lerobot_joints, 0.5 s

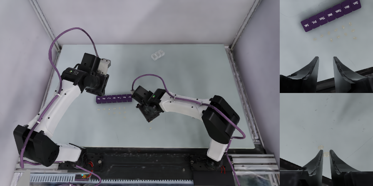R joints 56 102 71 -43 6 18, 206 -20 61, 24 16 -96, 59 -81 1, 12. L joints -20 77 74 -58 -1 0, 281 209 197, 46 -16 -87, -33 -94 0, 24. Camera -177 14 963, 51 2 -86, 1 -100 -1
{"right_j1.pos": 55.6, "right_j2.pos": 102.5, "right_j3.pos": 70.9, "right_j4.pos": -42.8, "right_j5.pos": 5.8, "right_j6.pos": 18.1, "right_grip.pos": 14, "left_j1.pos": -19.6, "left_j2.pos": 77.2, "left_j3.pos": 73.9, "left_j4.pos": -58.0, "left_j5.pos": -0.7, "left_j6.pos": 0.1, "left_grip.pos": 29}

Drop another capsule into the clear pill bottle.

{"right_j1.pos": 37.1, "right_j2.pos": 96.6, "right_j3.pos": 85.7, "right_j4.pos": -62.3, "right_j5.pos": -0.2, "right_j6.pos": -0.3, "right_grip.pos": 1, "left_j1.pos": -19.6, "left_j2.pos": 77.2, "left_j3.pos": 73.9, "left_j4.pos": -58.0, "left_j5.pos": -0.7, "left_j6.pos": 0.1, "left_grip.pos": 29}
